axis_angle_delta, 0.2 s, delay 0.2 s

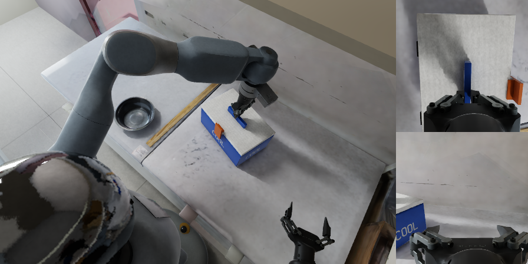R 423 -334 178, 93 25 -27, 26 -97 0, 103. L 574 47 155, 2 9 -100, -96 27 1, 12. Camera 117 -136 883, 36 31 -88, 65 -76 0

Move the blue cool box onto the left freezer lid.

left position: 0.2 -0.2 3.5; rotation: -0.65 -0.73 0.21 0.5; gripper: 0.0
